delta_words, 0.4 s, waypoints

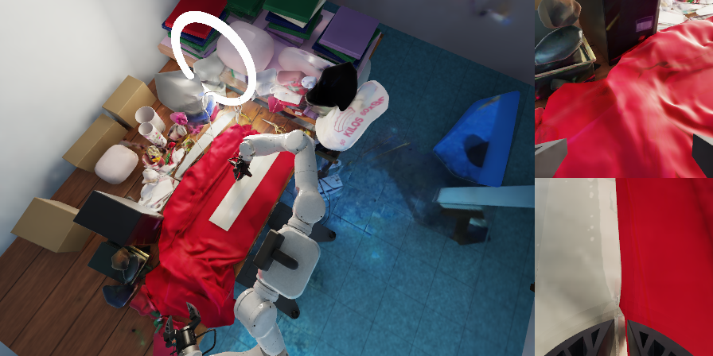R -172 1275 358, -35 79 -50, -81 0 58, 9. L -364 1038 -292, -50 59 63, 78 0 62, 90. Camera 1310, 1 96 27, 100 -1 0

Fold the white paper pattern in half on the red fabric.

R down 1 cw 1 open 13
